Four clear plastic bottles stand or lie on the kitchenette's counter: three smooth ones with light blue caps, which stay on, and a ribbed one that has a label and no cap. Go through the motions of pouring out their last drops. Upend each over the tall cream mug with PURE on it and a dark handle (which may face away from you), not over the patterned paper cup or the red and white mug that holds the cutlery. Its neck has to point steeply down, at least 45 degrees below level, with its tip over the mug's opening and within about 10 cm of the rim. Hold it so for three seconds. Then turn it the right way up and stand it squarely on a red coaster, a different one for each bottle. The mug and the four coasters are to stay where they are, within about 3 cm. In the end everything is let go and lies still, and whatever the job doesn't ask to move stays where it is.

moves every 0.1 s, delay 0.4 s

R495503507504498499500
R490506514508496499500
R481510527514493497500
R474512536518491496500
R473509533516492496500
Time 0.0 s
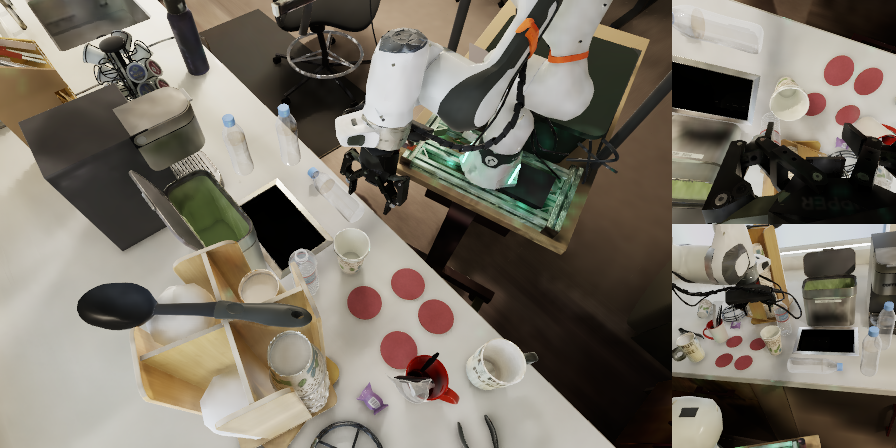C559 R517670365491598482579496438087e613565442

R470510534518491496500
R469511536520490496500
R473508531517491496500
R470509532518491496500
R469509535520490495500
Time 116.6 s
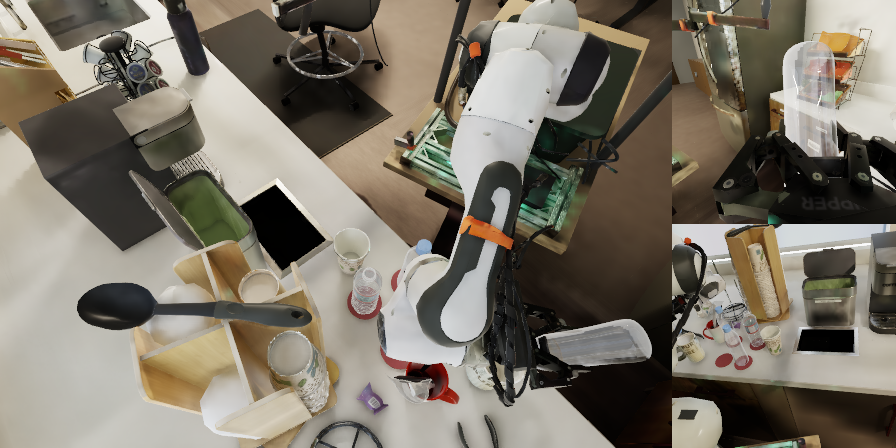C559 R605664287599511493493501400060e578596385

hold
hold
hold
hold
hold
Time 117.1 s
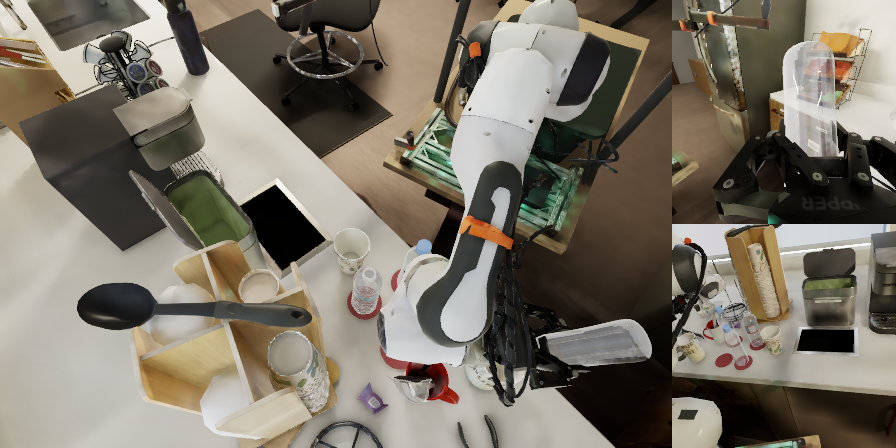C559 R605664287599511493493501400060e578596385

hold
hold
hold
hold
hold
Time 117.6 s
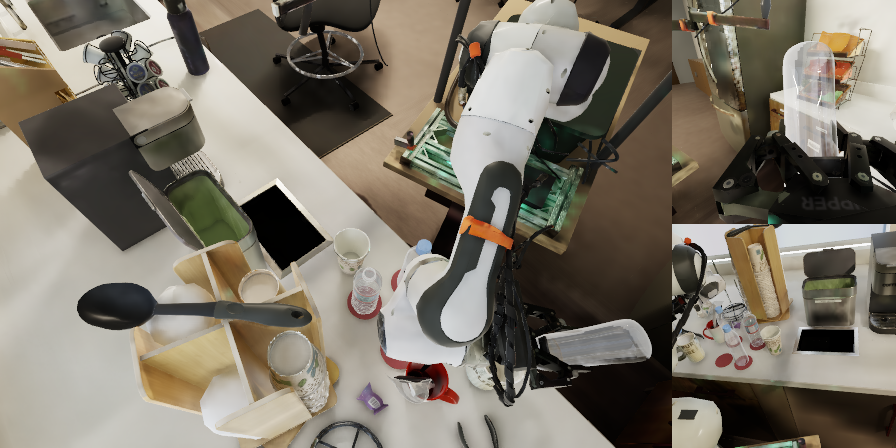C559 R605664287599511493493501400060e578596385

hold
hold
hold
hold
hold
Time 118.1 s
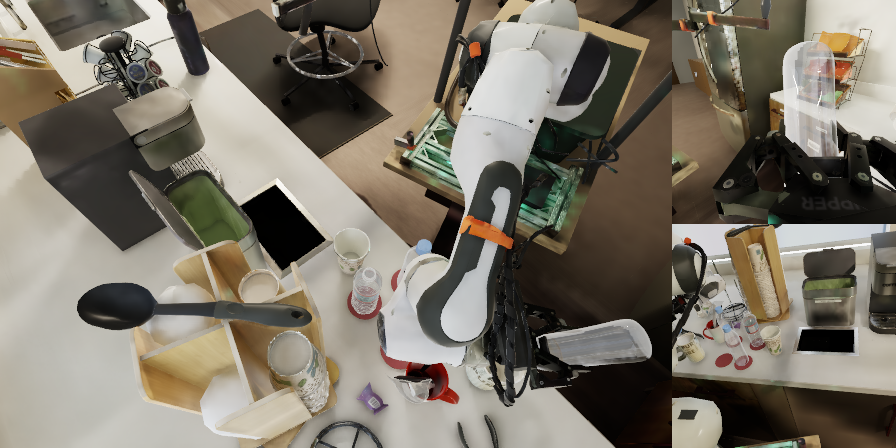C559 R605664287599511493493501400060e578596385

hold
hold
hold
hold
hold
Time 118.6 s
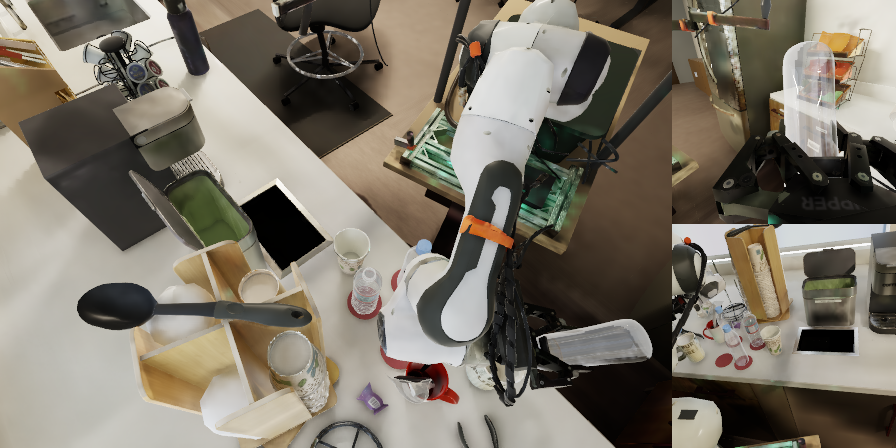C559 R605664287599511493493501400060e578596385

hold
hold
hold
hold
R499502502501500505490
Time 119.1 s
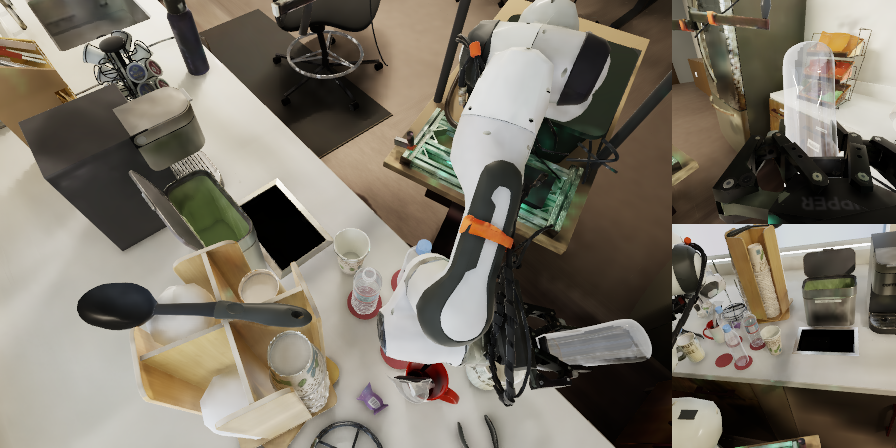C559 R605664287599511493493501400060e578596385

R498504504501499509490
R494506508502499517490
R492506510502499523490
R491506513502499526490
R491505514503499528490
R491505515503499529490
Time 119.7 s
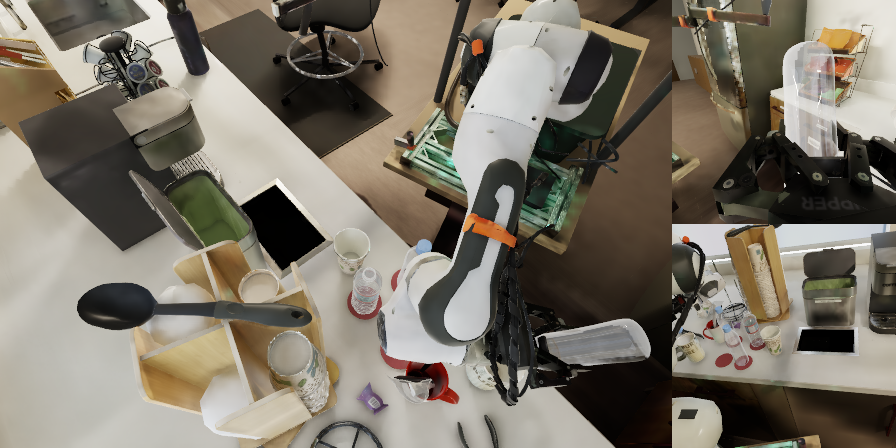C559 R604665287598517494494501400060e580593386

R491507515504499529490
R491508515504499528490
R490509515503499528490
R488510515503500528490
R487510516503500528490
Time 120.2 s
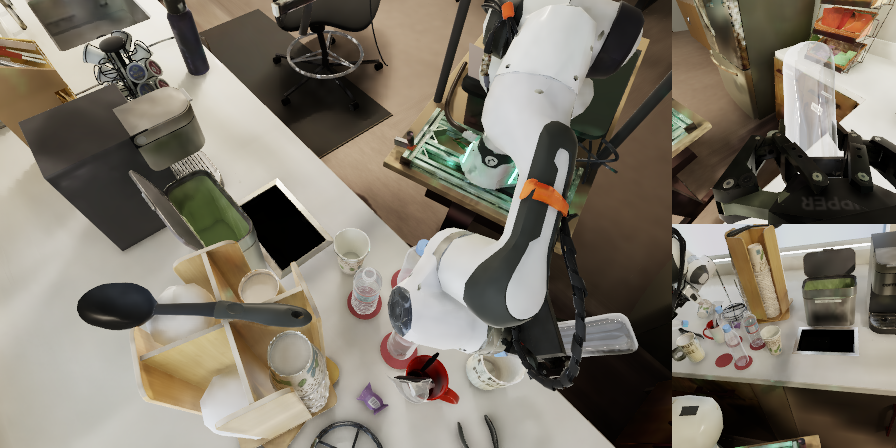C559 R600667292587549498497500400060e588585391

R486509516503500528490
R485509516502500529490
R485509515501499529490
R485508515501499529490
R485508515501499528490
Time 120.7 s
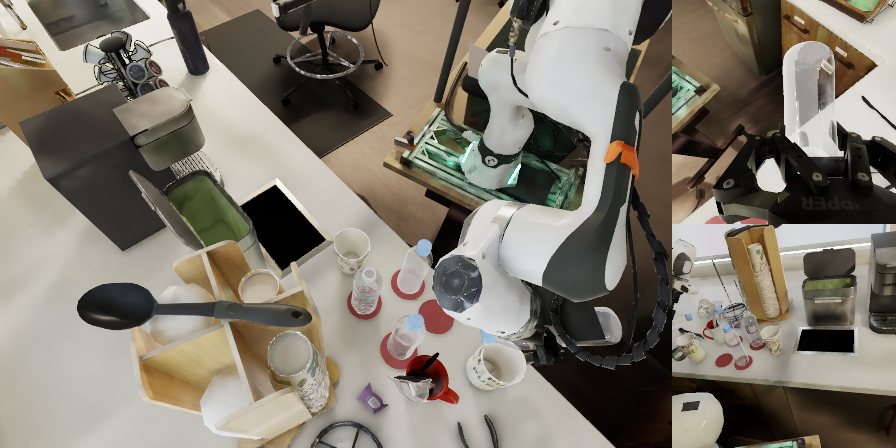C559 R596671297565576502500503400060e597576398

R484508515500499528490
R483508515500499528490
R483508514499498529490
R483507514499498529490
R484507513498497529490
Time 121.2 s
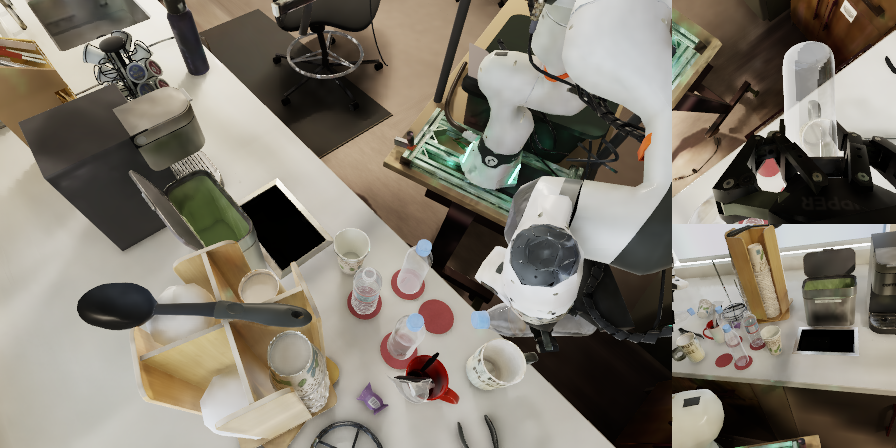C559 R591674302538592505501505400060e604571405

R484506512498497528490
R484506512497496528490
R484506511496496528490
R483507510496495528490
R483507510495495527490
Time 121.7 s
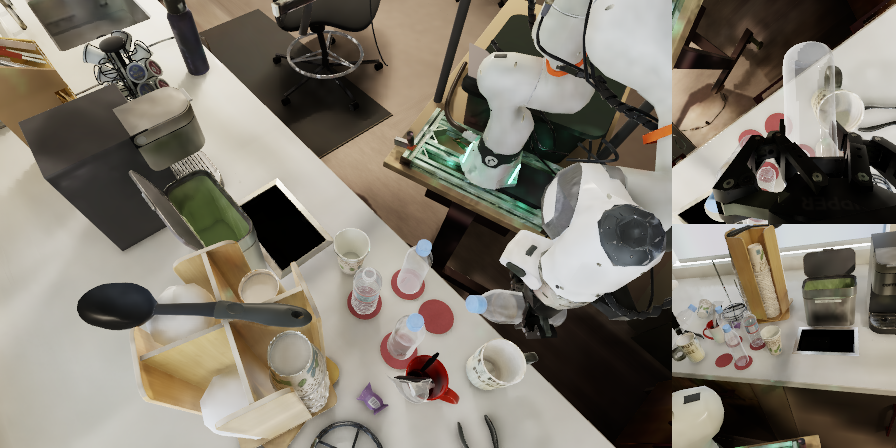C559 R584678309499600508502508400060e610568413

R483507508495494527490
R482507506494494527490
R482507504494493527490
R482508500493492526490
R482509498493492526490
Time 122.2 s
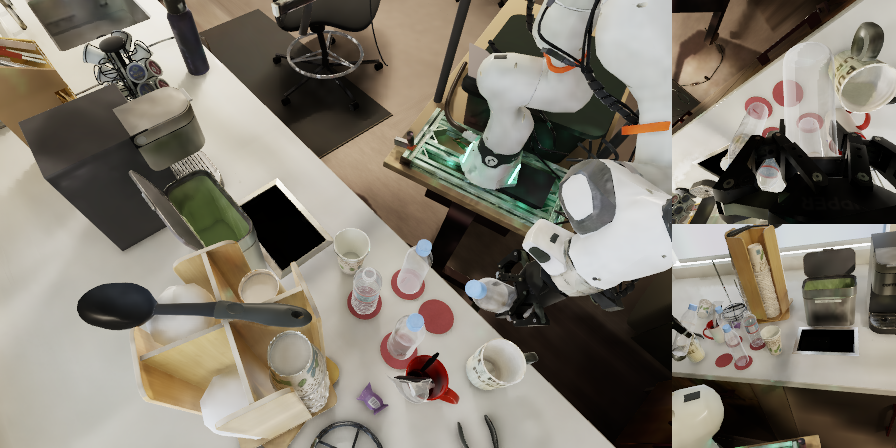C559 R577682316465593506504508400060e613567417

R482511495492491525490
R482513492492491525490
R482516492493491523490
R482517492493492522490
R484518491494493520490
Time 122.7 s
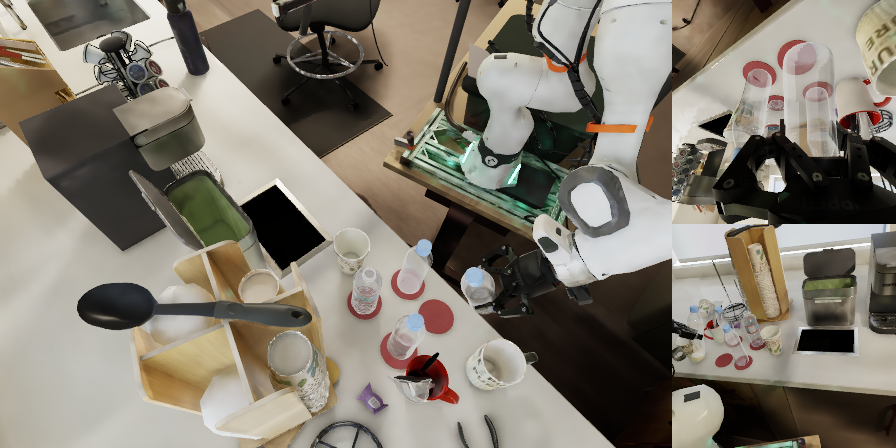C559 R567686321434575498508505400060e614567417

R487519491495493518490
R489521491496494515490
R490524492496494512490
R495518490498495508490
R499518489499496505490
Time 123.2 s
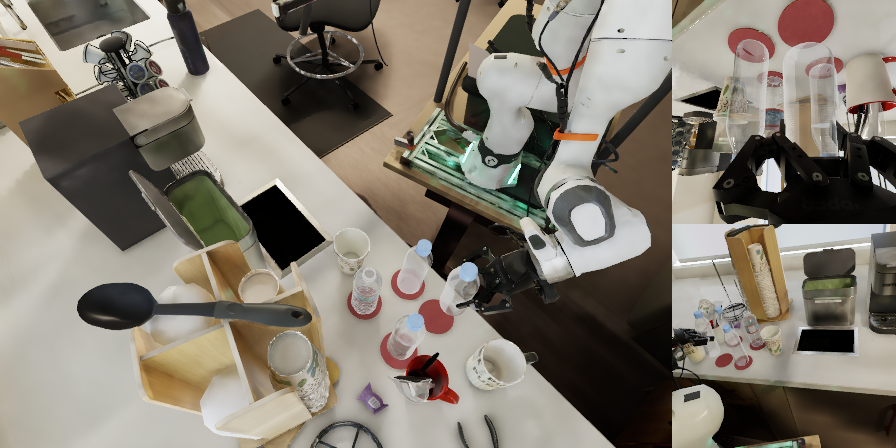C559 R560692323418556488514501401060e612568411

R501517488499497503490
R502517486499497502490
R503513485499497502490
R503512484500498501490
R504510483
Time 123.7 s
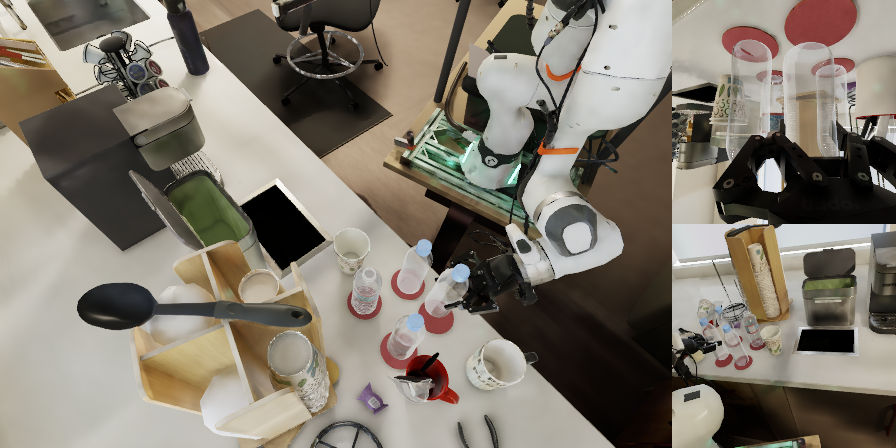C559 R556700325413547485517500401060e610571403

R504510483501498500490
R504508484
R504509485
R504510485
R503511486
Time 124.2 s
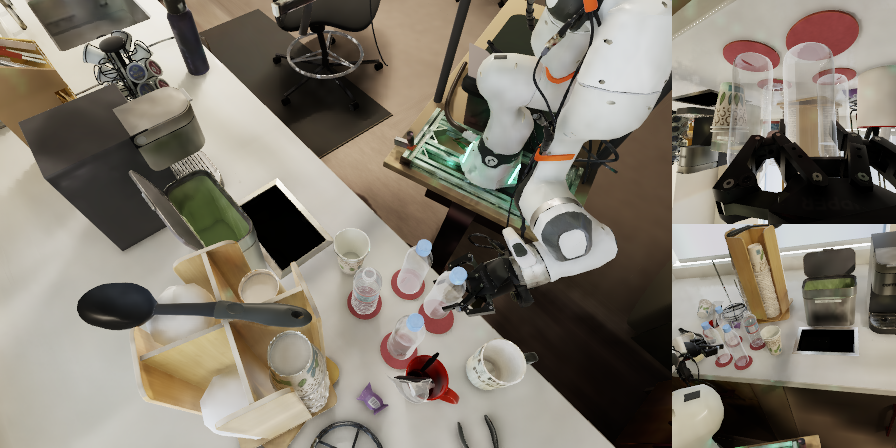C559 R556705325413548485517500401060e609573399

R503511486
R503508485
R503505485
R502503485499497502490
R502503485499497502490
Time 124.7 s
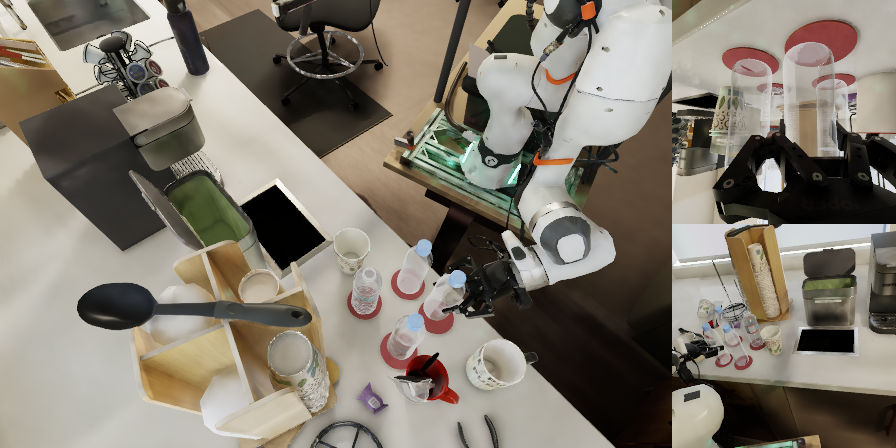C559 R556707325414549486516501401060e608574398

R502503485499497502490
R502503487
R502503491
R502503495
R502504497
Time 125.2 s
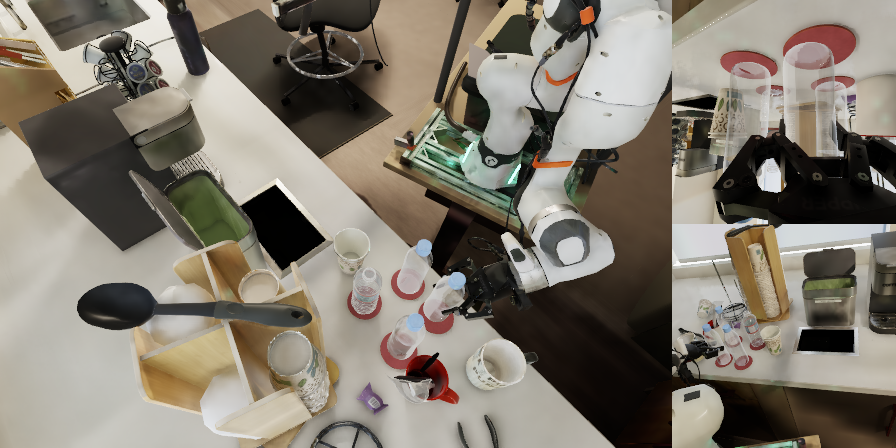C559 R557708324413548485517501401060e608575396

R502504499
R502503499
R502503499
R502503499500500498528
R502503499500500498528
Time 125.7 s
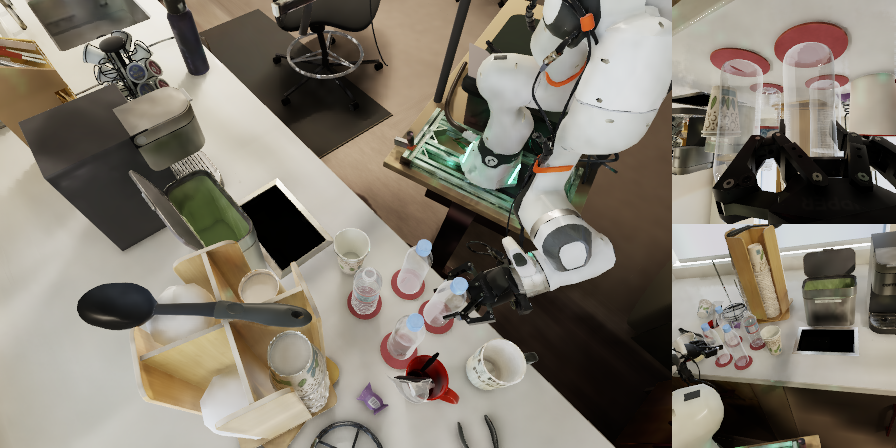C559 R557708321413546484518501402060e608576395

R502503499500500499528
R501503501501500499521
R500503505501501499512
R499501506
R498500505
R498499505
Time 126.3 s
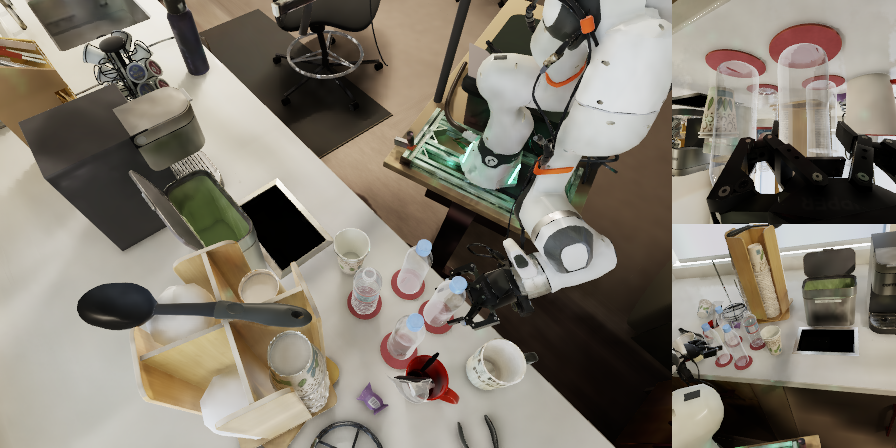C559 R557708320413546483519500402084e608576394

R498499505
R499499505
R500499504
R500499504
R501498503
R508493503
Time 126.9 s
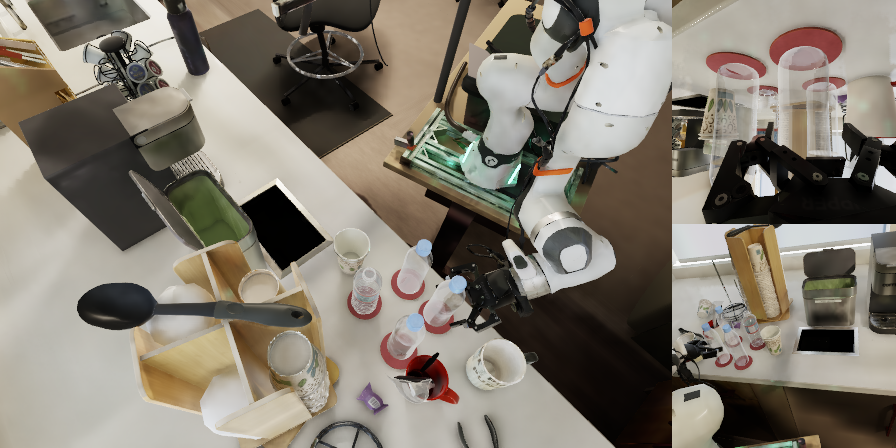C559 R557709320413547484519500402088e607577393

R515488504
R527481506
R534476507
R530477506501498502500
R526476506502498503500
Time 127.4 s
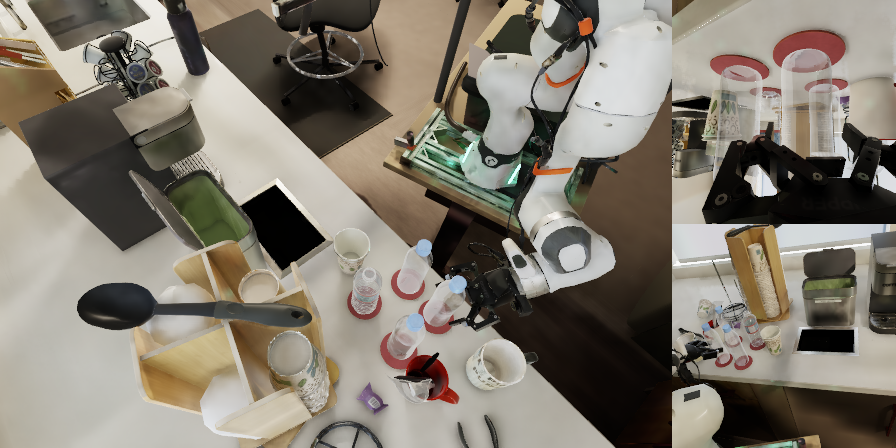C559 R558709322413548485517500401088e608576395

R520478507502498503500
R517480507502499504500
R515482506502499504500
R513484505502499504500
R509486503502499504500
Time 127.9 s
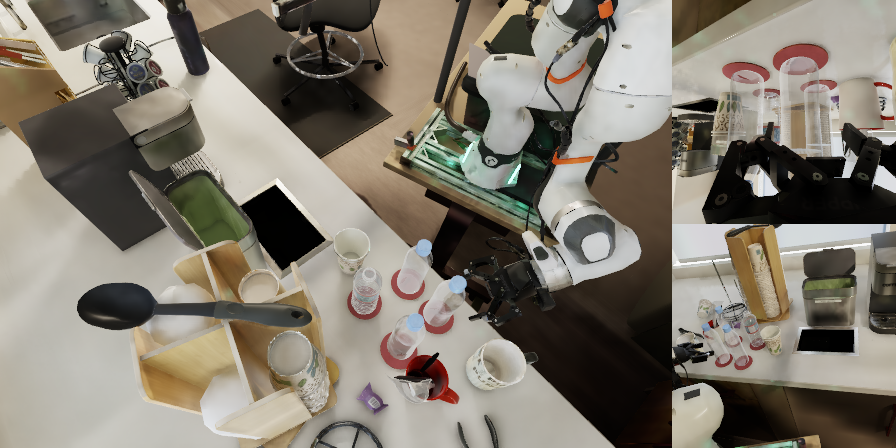C559 R569704323415550484517498402088e612573400

R508487503502499504500
R507487502502499504500
R508487502502499504500
R509487501502499504500
R508487501502499504500
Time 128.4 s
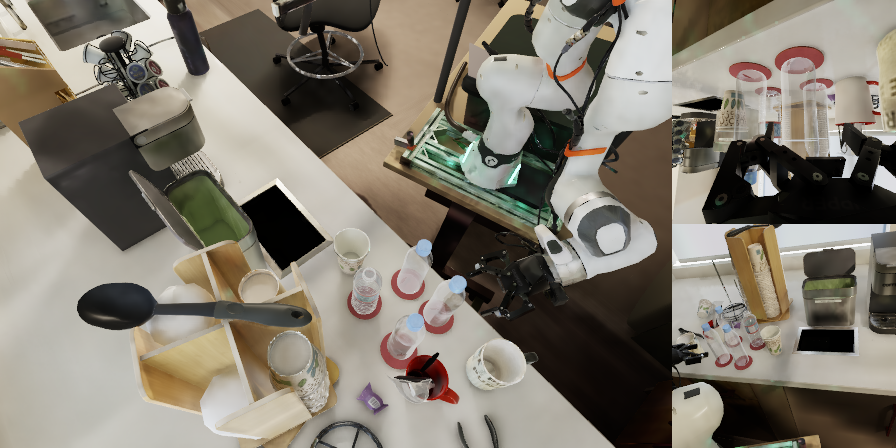C559 R573701324415550484517498402088e614571403

R505489501502499504500
R503490501502499504500
R501491502502499504500
R501491502502499504500
R501491501502499504500
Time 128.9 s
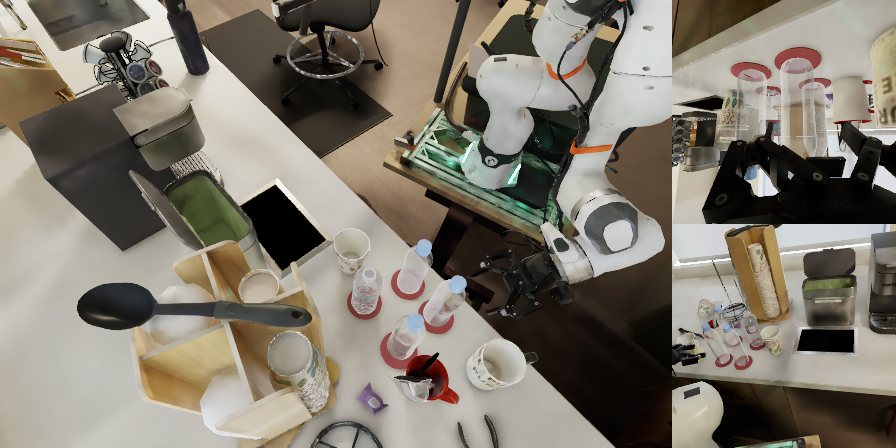C559 R576700324415550484518498402088e615571404

R502493501501499503500
R502495500
R500498500
hold
hold
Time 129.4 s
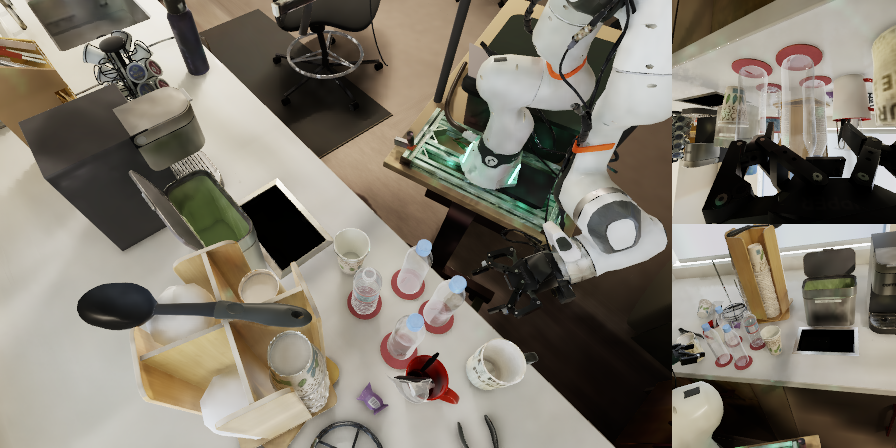C559 R576698325414548484518500402088e616570405

hold
hold
hold
hold
hold
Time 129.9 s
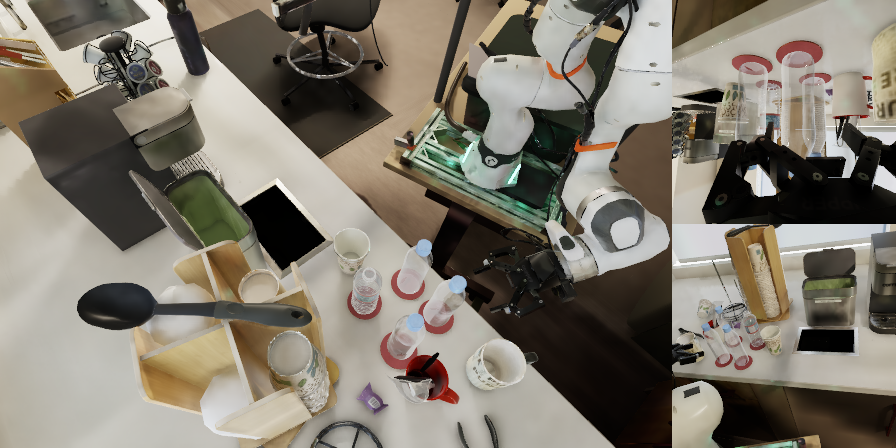C559 R576697325413547484519500402088e616570405

hold
hold
hold
hold
hold
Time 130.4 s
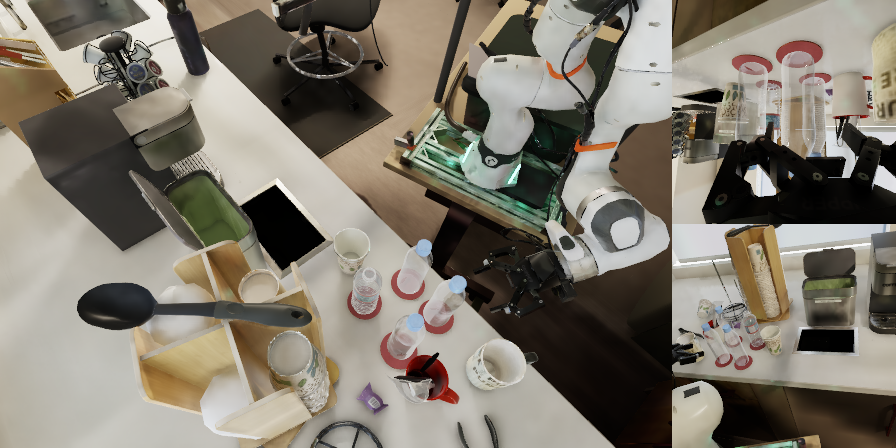C559 R576697325413547484519500402088e616570405

hold
hold
hold
hold
hold
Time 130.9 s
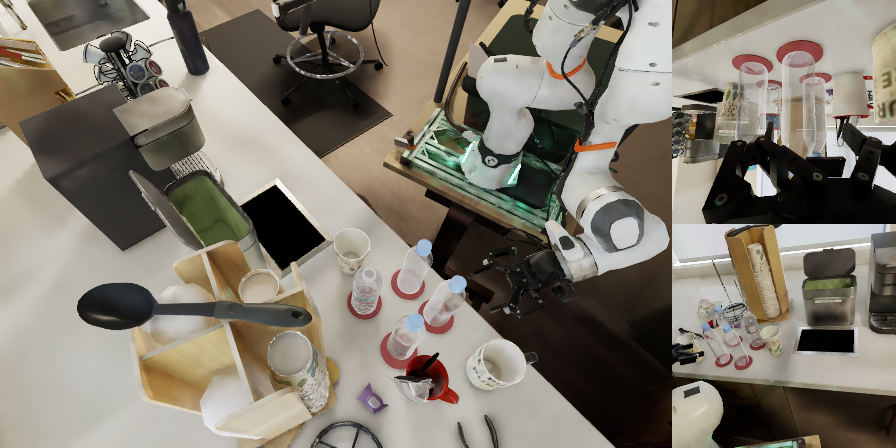C559 R576697325413547484519500402088e616570405

done
